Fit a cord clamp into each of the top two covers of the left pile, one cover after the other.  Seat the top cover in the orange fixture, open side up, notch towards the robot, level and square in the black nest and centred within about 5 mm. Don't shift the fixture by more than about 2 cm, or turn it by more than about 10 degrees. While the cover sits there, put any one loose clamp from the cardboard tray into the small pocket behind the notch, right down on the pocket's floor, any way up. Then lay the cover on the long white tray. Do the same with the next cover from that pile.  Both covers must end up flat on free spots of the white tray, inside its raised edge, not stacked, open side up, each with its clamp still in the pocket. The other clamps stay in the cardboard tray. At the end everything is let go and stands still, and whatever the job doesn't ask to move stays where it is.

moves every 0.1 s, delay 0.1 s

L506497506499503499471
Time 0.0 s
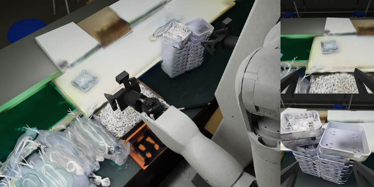C555 R576686460433535565570500572089e685664343 L474688391433535566571501571089e591678282

R498498499 L513494512497507499471
R498498499 L521489519495511498483
R498499499 L524485522495513499500
L529482527494515498500
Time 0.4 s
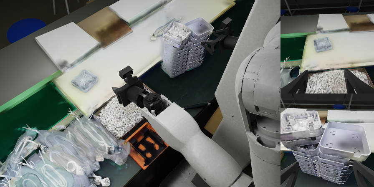C555 R576686460433535565570500572089e685664343 L480686396442540571578502563058e587679281

L533482531492518497500
L538477537491521497500
L540473540491523498500
L543473544490524499500
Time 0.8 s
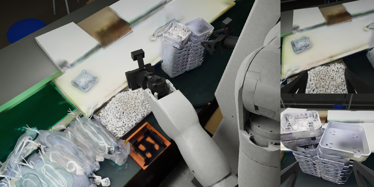C555 R576686460433535565570500572089e685664343 L495681409465552578592502540059e572681280

L541481540489524500500
L528484529492516499500e323457484
L539488535487521499500e297437507
L555490546481529499500e277417540
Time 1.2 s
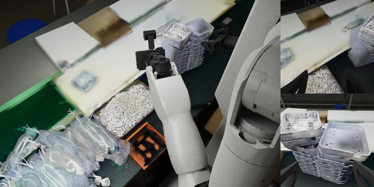C555 R576686460433535565570500572089e685664343 L506672422481554582598502521059e548681282

L569491558477535501500e270400577
L578495565472540503500e268381611
L588502571468544505467e274364638
L596507576464548507467e281347664
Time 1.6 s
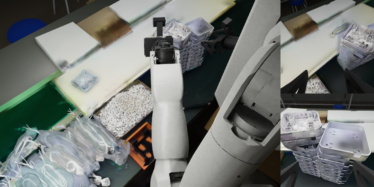C555 R576686460433535565570500572089e685664343 L517666433494553585600500507053e527678287

L597512578461550510480e289331681
L599516580459552513500e300316697
L597522578458553515500e313307703
L594527576457553518500e327301708
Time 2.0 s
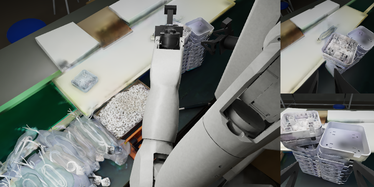C555 R576686460433535565570500572089e685664343 L529661444509553584600497492025e513675299

L584537568457549519500e338300699
L573545560458546521500e349299690
L561551551459541522500e358299678
L549556543461537522500e368301667
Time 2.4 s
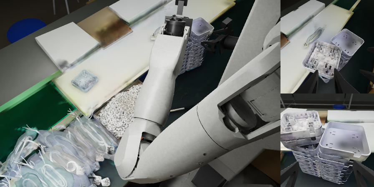C555 R576686460433535565570500572089e685664343 L541660452522556580597496476025e501669312

L537560535462533523500e378305655
L525563529464529523500e387311642
L513563524466525524500e397319630
L502562519468521524500e406328617
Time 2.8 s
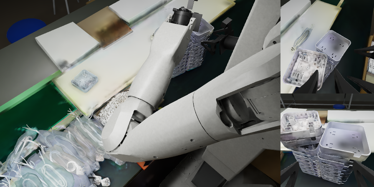C555 R576686460433535565570500572089e685664343 L553660458532560573593495463025e492661324

L492560515470518523500e416338605
L483556512472514523500e425348593
L476552510475511522500e434360582
L470548508477508521500e442372571
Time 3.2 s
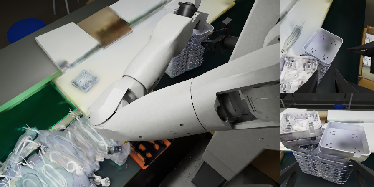C555 R576686460433535565570500572089e685664343 L560664460537567565588495453025e483650336

L466543507480506519500e450384561
L464537506483504517500e458397551
L464530505486502515500e466411542
L466524505489501513500e473426533
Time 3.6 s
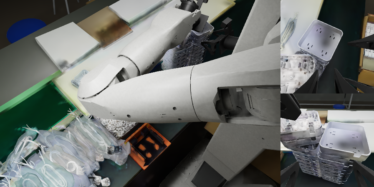C555 R576686460433535565570500572089e685664343 L561670461536575555586497448025e475636345

L469517505491500511500e480441525
L475510505494499508500e486457518
L483503505498499505500e492473511
L493497505
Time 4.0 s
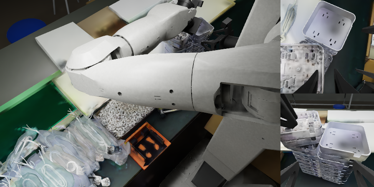C555 R576686460433535565570500572089e685664343 L553676461529583548585500448025e470621351

L500499502
L502503498
L502502499
L501501499
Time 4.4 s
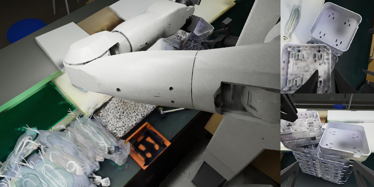C555 R576686460433535565570500572089e685664343 L552675463528583549586502449025e469619352

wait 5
L503506500
L505513500499501500500
L505516500
L504513501
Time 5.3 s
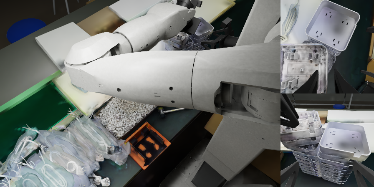C555 R576686460433535565570500572089e685664343 L554678462529583548585501448025e470620352

L502509502500501500500
L501505502
L500506502
L499506502
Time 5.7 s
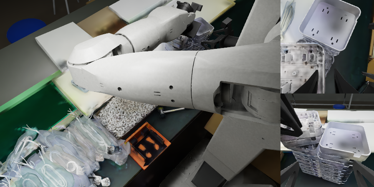C555 R576686460433535565570500572089e685664343 L554682462529583547585500447025e470621353

L499506501
L500506500
L500506501
L500504502500500500475
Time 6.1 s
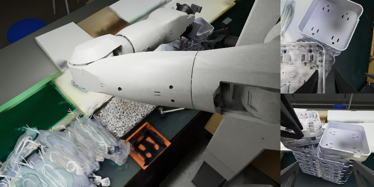C555 R576686460433535565570500572089e685664343 L554684462529583547585500447025e471622353

L500502501500500500475
L501499501500500500488
hold
hold
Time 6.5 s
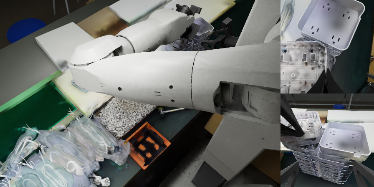C555 R576686460433535565570500572089e685664343 L554685462529583547585500447002e471622353

hold
hold
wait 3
L499492500
L500483500
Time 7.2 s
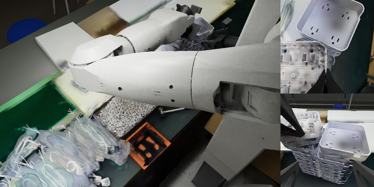C555 R576686460433535565570500572089e685664343 L555685462529583547585500447002e471622353

L495475495
L491471489
L481482476501501500499
L472496467
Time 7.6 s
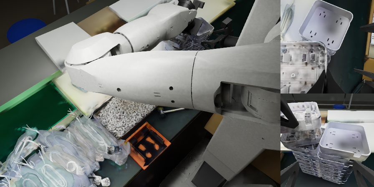C555 R576686460433535565570500572089e685664343 L555676459531583547584499446002e469619350

L466502458500501501499
L465502453
L462501446501501501499
L459501443502501501499e488494421
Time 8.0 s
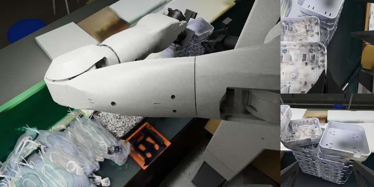C555 R576686460433535565570500572089e685664343 L544678442532583545582499443002e462615333

L460506435501502500499e494498412
L462514425501502500499e501500402
L467525414500503500499e507499396
L469532407499504500499e514497391
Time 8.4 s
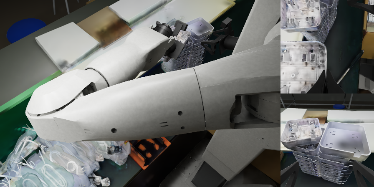C555 R576686460433535565570500572089e685664343 L534679426532583547581502441002e460613311

L473538401499504500499e521495389
L476544395499505500499e528493388
L478549389498506500499e533488388
L480552385497506501499e538483392
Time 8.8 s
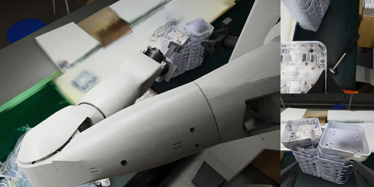C555 R576686460433535565570500572089e685664343 L527687406534582546578503438002e463613287

L481554382496507501499e540478397
L482555379496507502499e542472405
L483553382495507502499e541469415
L484551385494507502499e538467427
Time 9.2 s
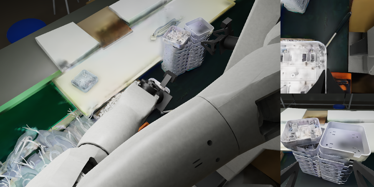C555 R576686460433535565570500572089e685664343 L523700381535583543575503434002e471610264

L486549395495506502499e533469441
L487548401495506502499e528471452
L491549416495505502499e522481466
L495549432495504501499e515492478
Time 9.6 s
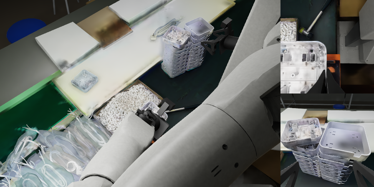C555 R576686460433535565570500572089e685664343 L520711359536585539571502430002e479605250

L499543454497503501499e509502489
L503537470e506510497
L505528483
L506517493
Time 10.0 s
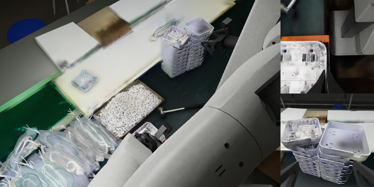C555 R576686460433535565570500572089e685664343 L518725344535587535570501428002e482604246

L503510500
L501507503
L501508501
L500510499
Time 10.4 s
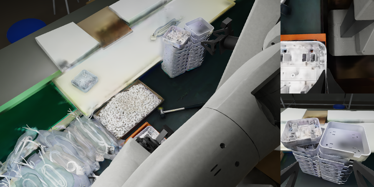C555 R576686460433535565570500572089e685664343 L519729344536586535569501428002e482607247

L501506500
L501502500
hold
hold
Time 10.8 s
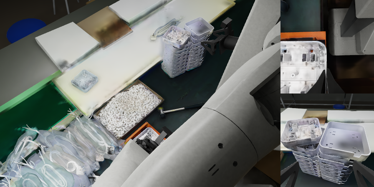C555 R576686460433535565570500572089e685664343 L519731343536587535569501428002e482609248

hold
L500503500
L501506500500499500499
L503506500
L503507499499500500499
L503508499
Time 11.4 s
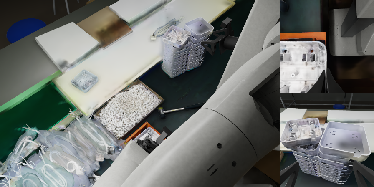C555 R576686460433535565570500572089e685664343 L520733344535586536570501428002e482610248

L502508500499499501499
L502507499
L502508498
L502508498498500500499
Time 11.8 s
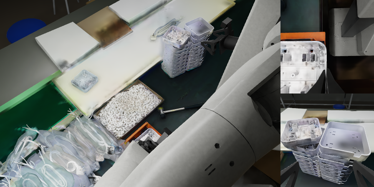C555 R576686460433535565570500572089e685664343 L520735344535587536570501429002e482612249

L503505501
L505502504e504508499
L505502504e504507499
L508503502500500499499
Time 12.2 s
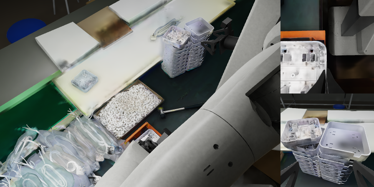C555 R576686460433535565570500572089e685664343 L520737345534587535570501429002e483614250

L509504498501500497499
L505504499502500497499
L504505500502500497499
L503507500501499497499
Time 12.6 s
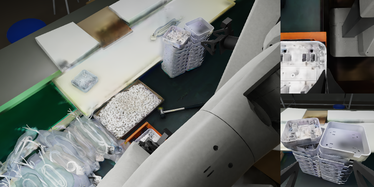C555 R576686460433535565570500572089e685664343 L521738345535586537570502429002e483615249

L502505500
L501505501
L499505502501500498499
L499504503
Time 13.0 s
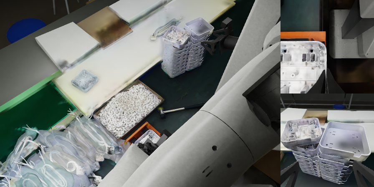C555 R576686460433535565570500572089e685664343 L521740345537585538571501429002e483616250

L498503504
L497502504
L497502505501500499499
L496502506
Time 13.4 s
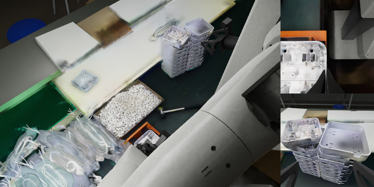C555 R576686460433535565570500572089e685664343 L520742345538584538571500429002e483618251

L497501505
L498501504
L498503504
L498505504
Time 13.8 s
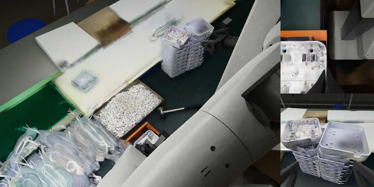C555 R576686460433535565570500572089e685664343 L520743346539584538570500429002e483619251

L498506504
L498507503
L498506503
L498504503
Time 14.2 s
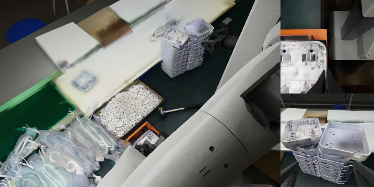C555 R576686460433535565570500572089e685664343 L520744346539584538570499429002e483620252

L500500500500500500499
hold
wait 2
L499501501500500500532
L500501501500500500532
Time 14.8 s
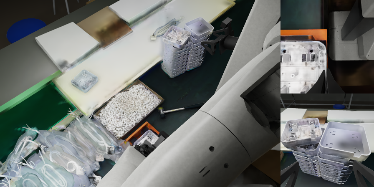C555 R576686460433535565570500572089e685664343 L520744346540583538570499429006e483620252

L500501500500500500524
L500500500500500500505
hold
hold
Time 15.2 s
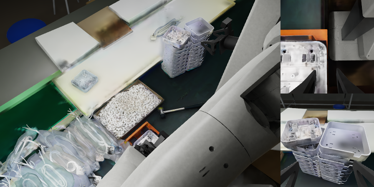C555 R576686460433535565570500572089e685664343 L520744346540583538570500429033e483619252

hold
L499491500
L498482501500502501500
L497471503500505502500
L491465504500506503500
L483471512500511505500
L478479517500517507500
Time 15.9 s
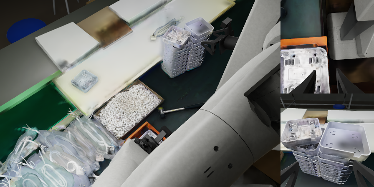C555 R576686460433535565570500572089e685664343 L520734347541584535564500423033e482615251

L472489525500521510500
L471494532501523510500
L470498535501525510500
L470498536501527509500
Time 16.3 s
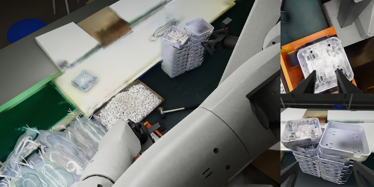C555 R576686460433535565570500572089e685664343 L509731354538590520537505407033e479617257

L469498536501527510500
L468497537501526510500e492522532
L470498536501526509500e494521533
L473501533500527509500
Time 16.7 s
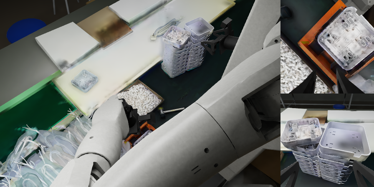C555 R576686460433535565570500572089e685664343 L495730368530595507498508400033e475624269

L477503526499526508500
L475499531500524508500
L475498528500521508500
L477498526501519508500
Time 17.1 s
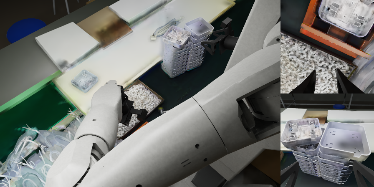C555 R576686460433535565570500572089e685664343 L485731377519598497463504407033e472629281

L484502519500516506500
L487506514499513505500
L494512507499508502500
L501516501500503501500
